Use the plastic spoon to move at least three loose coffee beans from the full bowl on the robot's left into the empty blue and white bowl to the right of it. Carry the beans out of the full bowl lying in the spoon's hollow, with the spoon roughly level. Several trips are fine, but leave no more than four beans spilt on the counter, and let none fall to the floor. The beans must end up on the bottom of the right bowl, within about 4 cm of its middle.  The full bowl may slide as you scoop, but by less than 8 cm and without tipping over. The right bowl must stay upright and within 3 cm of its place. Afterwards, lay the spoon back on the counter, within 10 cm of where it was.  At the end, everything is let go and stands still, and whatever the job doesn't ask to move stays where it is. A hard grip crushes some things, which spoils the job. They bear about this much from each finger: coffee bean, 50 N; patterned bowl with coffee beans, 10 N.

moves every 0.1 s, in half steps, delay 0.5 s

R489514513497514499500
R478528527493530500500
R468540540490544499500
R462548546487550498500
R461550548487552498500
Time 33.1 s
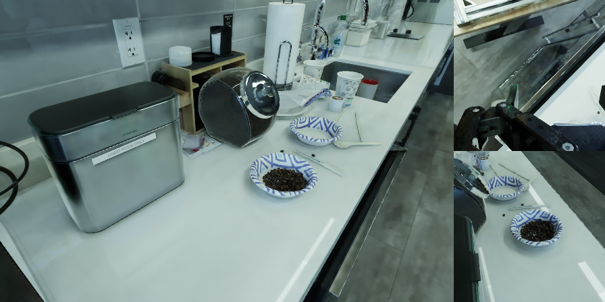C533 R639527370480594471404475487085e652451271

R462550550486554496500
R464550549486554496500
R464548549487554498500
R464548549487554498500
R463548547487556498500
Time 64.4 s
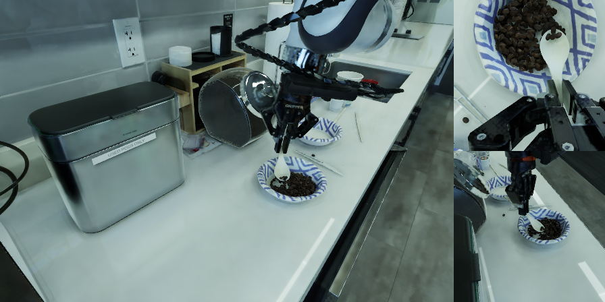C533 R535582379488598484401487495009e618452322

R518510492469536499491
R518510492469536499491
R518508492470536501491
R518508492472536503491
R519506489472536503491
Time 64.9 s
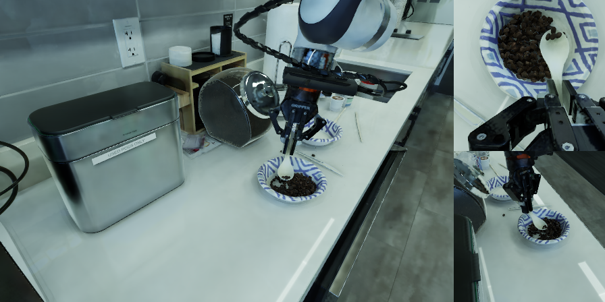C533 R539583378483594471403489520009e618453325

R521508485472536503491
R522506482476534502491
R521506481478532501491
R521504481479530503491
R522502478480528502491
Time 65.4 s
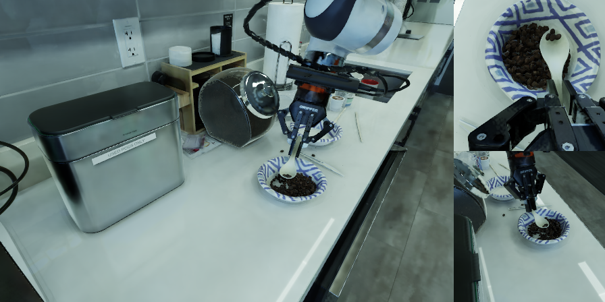C533 R542584377474588460410492542009e620454328

R523496480481530504491
R525490479481530504491
R521488481487522501491
R519488482492514498491
R515490482496508498491
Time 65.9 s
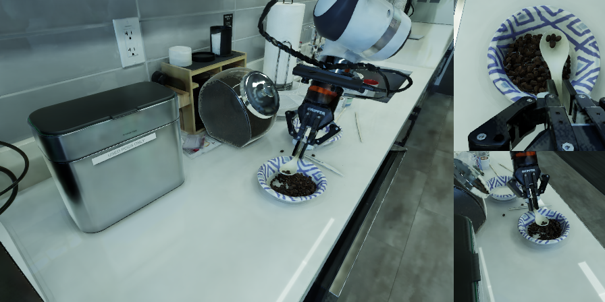C533 R545584376462581455419496559009e622454329

R512492481496504498491
R513494483
R511496484
R511496487
R509496492
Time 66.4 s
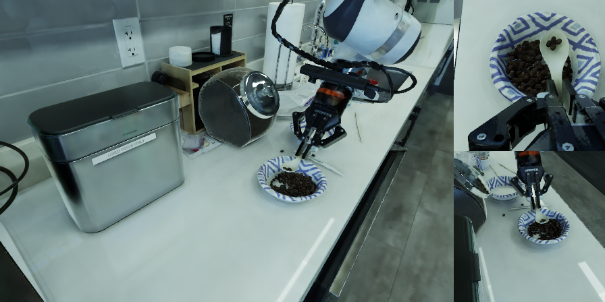C533 R546584376455577454427498568009e623454329

R505498497
hold
hold
hold
hold
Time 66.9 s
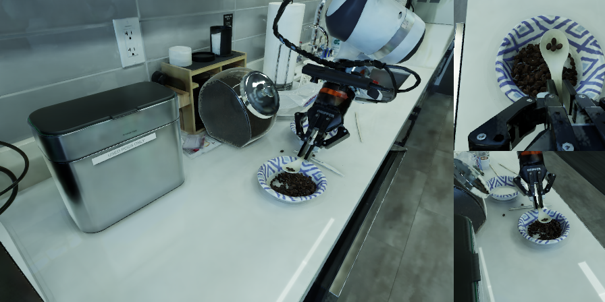C533 R547583374456577454427499569009e623453327

R515496526502500499491
R533492548
R534490550
R543488565503498498491
R547488572504496495491
R541490566504494495491
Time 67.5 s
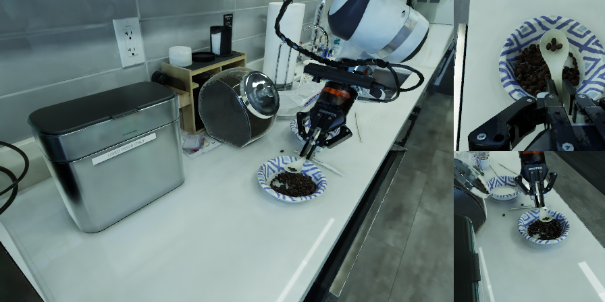C533 R548583374456577454428500569009e624453327

R543492574504494495491
R545496580504494495491
R541502578504494495491
R541506585503494494491
R541510590503494494491
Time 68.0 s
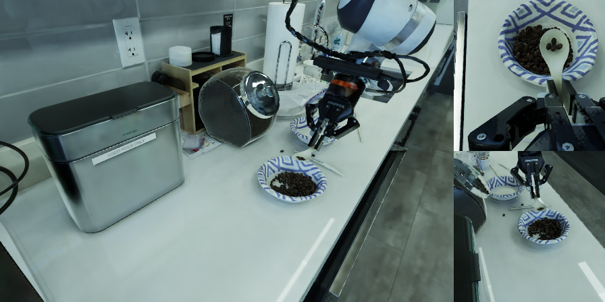C533 R556580383455578456429499571009e626453328

R537512587501494495491
R538516593501496495491
R539518598503496494491
R536520593503494494491
R535520595503494494491
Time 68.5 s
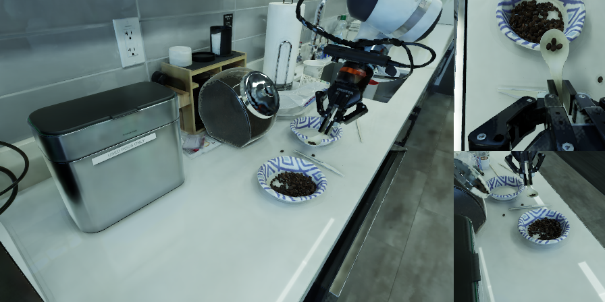C533 R565577396457580459429499571009e628454331

R535522600503494494491
R530522591501494495491
R531524593501494495491
R532524590501494495491
R529524585503494494491
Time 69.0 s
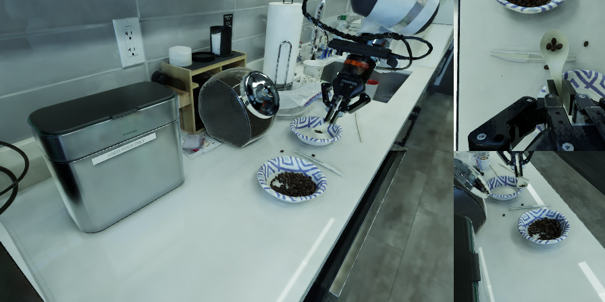C533 R572577408459582461429498571009e629457337

R522524568501494495491
R518522559501494495491
R516522551501494495491
R515520549501494495491
R515520545501494495491
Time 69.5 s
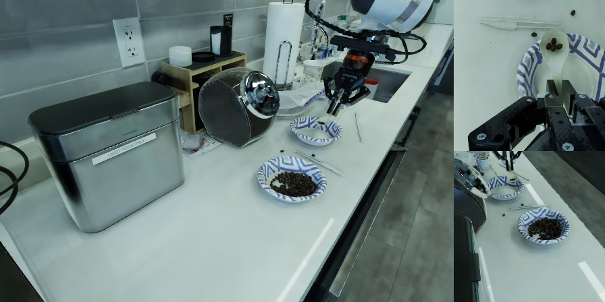C533 R579578423460584463429498571009e629462345

R513520541501496495491
R513520539501496495491
R512522537500496493491
R513520534499494494491
R512520532499496494491
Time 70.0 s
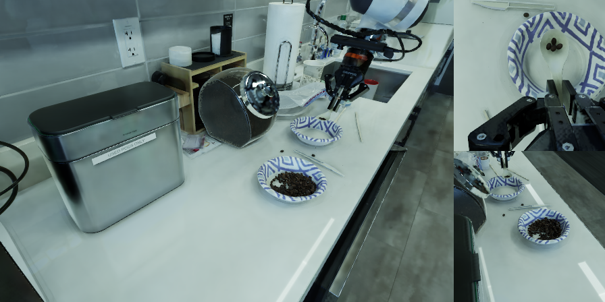C533 R581578430461585464429498571009e630466349

R509520527500496496491
R507520524500496496491
R506520518500496496491
R505520516500496496491
R505520516500496496491
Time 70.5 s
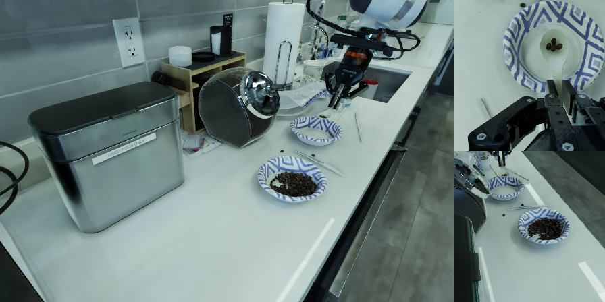C533 R583578434462585464429498570009e630467351

R505518516500496496491
R504516514
R502512511
R499506505
hold
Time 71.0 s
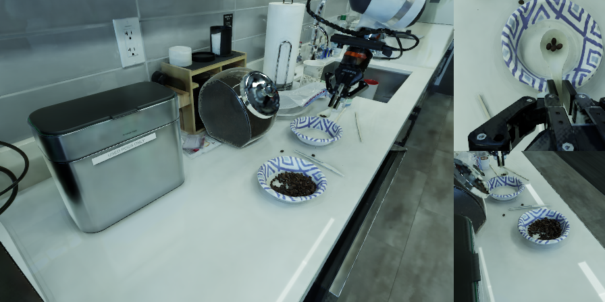C533 R583579435462585464429498570009e630469353

hold
R499496498
hold
hold
hold
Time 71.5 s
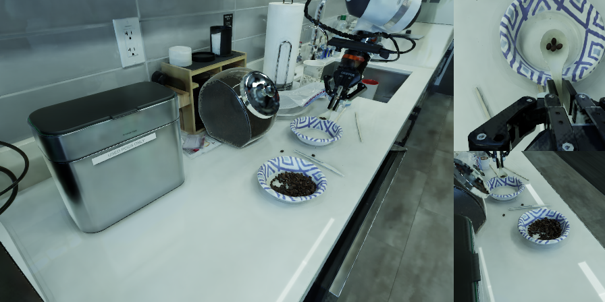C533 R584581437464586463428500569009e629471355

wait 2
R500498496
R500498496
R500502496510500489491
R498506497519500482491
R495510496529500474491
R493510488533500469491
R494508482535500468491
R498506480536502470491
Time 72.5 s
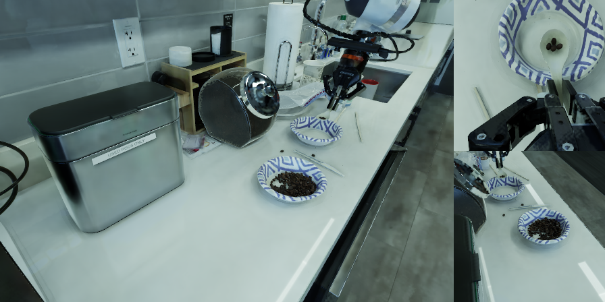C533 R584581437465586463428500569009e628470354

R500504479536502470491
R500502477536500470491
R498498476534500471491
R495494475535500473491
R494490474535500473491
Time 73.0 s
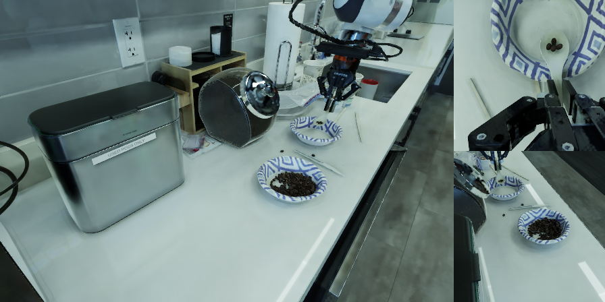C533 R582583438483596479427502569009e624466348

R492488475535500473491
R490486471535500473491
R487484473534498475491
R487486473531498477491
R488488475527498482491
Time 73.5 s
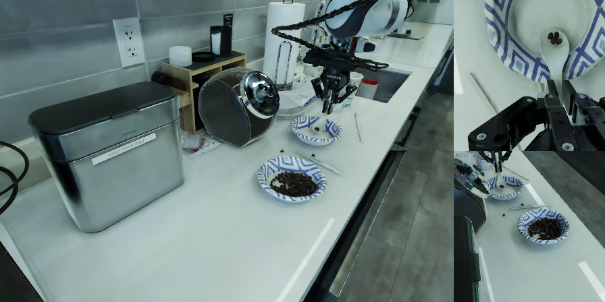C533 R580583436504600500428503569009e619460339

R489490477523498484491
R492496482516496491491
R495500484510496497491
R499502487
R500502488
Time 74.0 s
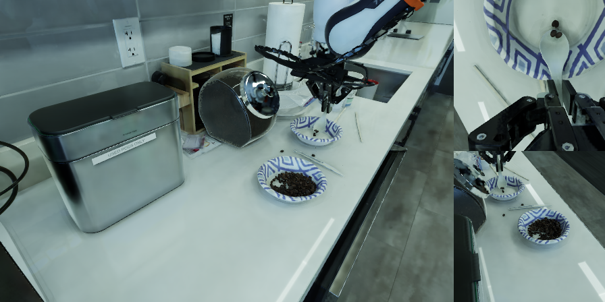C533 R578580433524595520429503570009e616457333

R498502489
R496502489
R496502489
R497502490
R497500495
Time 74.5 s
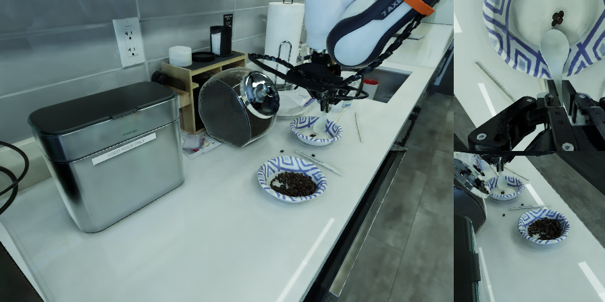C533 R578579433529592526429502570009e615457330

hold
hold
hold
hold
hold
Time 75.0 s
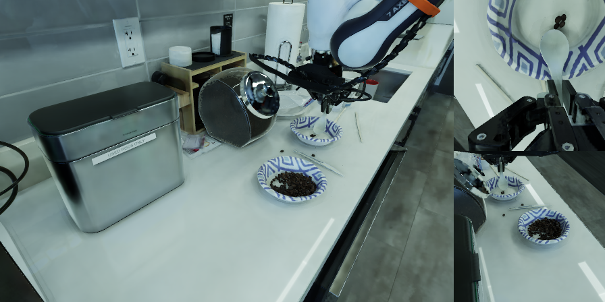C533 R577580431527592527428501569009e615456330

R507476508488506512491
R513452511476510523491
R526440508467514531491
R536434502465514535491
R538454482466518536491
R537474464466520536491
R537494448467522538491
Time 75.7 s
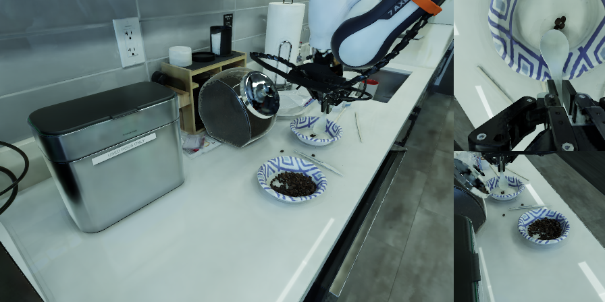C533 R577578431524594523430500571009e617455329

R539508436468524540491
R542518425470524541491
R545522418473526541491
R544526416477524544491
R542530417478524545491
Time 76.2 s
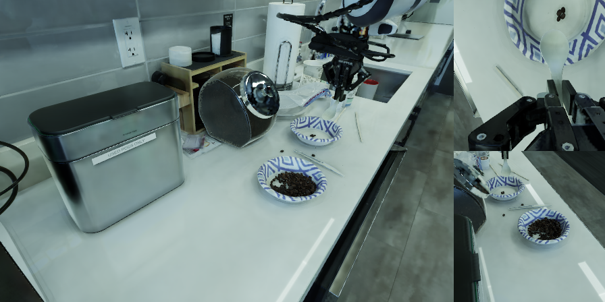C533 R586570430503600503442499581009e624452326

R536540428480522549491
R531550438481518551491
R517536458487512538491
R506540478489504532491
R494544494491500528491
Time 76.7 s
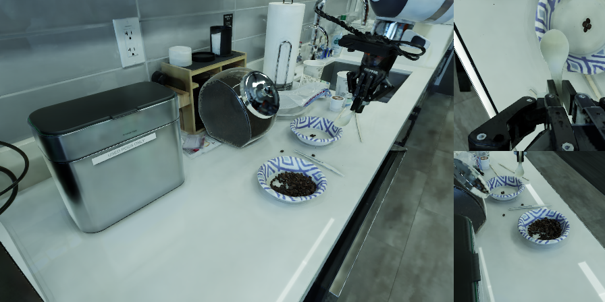C533 R594575418481598490456501590009e629451324

R488550503491498528491
R491540508493498523491
R494536513493498520491
R491528519495498519491
R490524522496498521491
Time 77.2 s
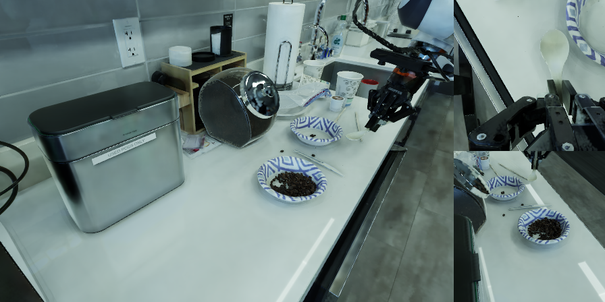C533 R601584408456588484466500594009e633451325

R490522522497498518491
R490518522497498515491
R490518522497498515491
R487516521497498515491
R489518520497498515491
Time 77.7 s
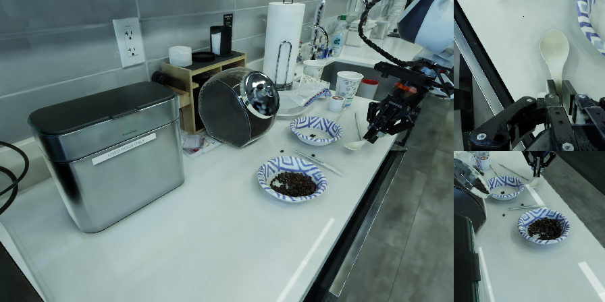C533 R601591406449584481467501594009e632453331

R490516522497498515491
R490512522498498513491
R490506522500498512491
R489502520502500511491
R489502520501500509491
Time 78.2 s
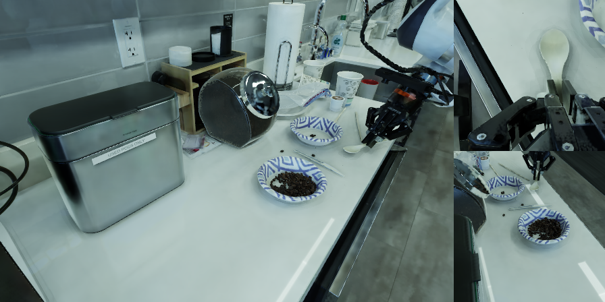C533 R601594406445581479466501594009e632455335

R489502520501500509491
R491502517500498507491
R494502513499498505491
R495502507
R497500502
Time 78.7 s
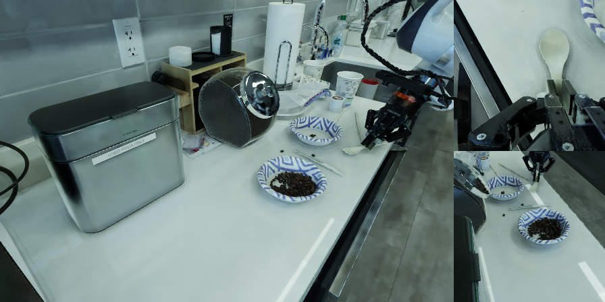C533 R601595407443580479466501594009e632457337

hold
hold
hold
hold
hold
